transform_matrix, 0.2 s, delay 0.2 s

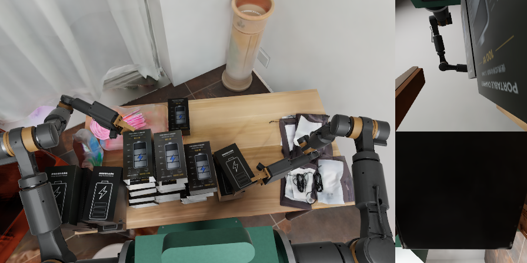R 286 -211 143, -32 95 0, 1 0 -100, 71. L 448 218 326, -51 -86 -7, 10 2 -99, 56. Camera 24 15 1162, 44 -2 -90, -7 -100 -1
right matrix: 0.947 0.005 -0.320 0.286 0.320 0.002 0.947 -0.211 0.006 -1.000 0.000 0.143; gripper: 0.071
left matrix: -0.857 0.105 -0.505 0.448 0.509 0.015 -0.860 0.218 -0.082 -0.994 -0.066 0.326; gripper: 0.056

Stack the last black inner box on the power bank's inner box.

right matrix: 0.947 0.004 -0.320 0.288 0.320 0.001 0.947 -0.215 0.004 -1.000 -0.001 0.143; gripper: 0.072
left matrix: -0.864 0.104 -0.493 0.453 0.497 0.016 -0.867 0.220 -0.082 -0.994 -0.066 0.326; gripper: 0.062
